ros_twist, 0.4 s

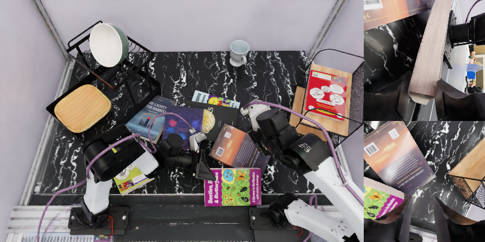R 199 -234 221, 67 7 -74, 44 -83 33, 30. L 140 -80 46, -8 -94 -32, -43 -26 87, 31. Camera -172 10 975, 50 1 -86, 1 -100 -1

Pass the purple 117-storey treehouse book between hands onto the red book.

right_twist: {linear: {x: 0.032, y: -0.020, z: 0.027}, angular: {x: -0.11, y: -0.53, z: 0.50}}
right_gripper: {position: 0.046}
left_twist: {linear: {x: 0.010, y: 0.009, z: 0.080}, angular: {x: -0.01, y: 0.01, z: 0.00}}
left_gripper: {position: 0.000}
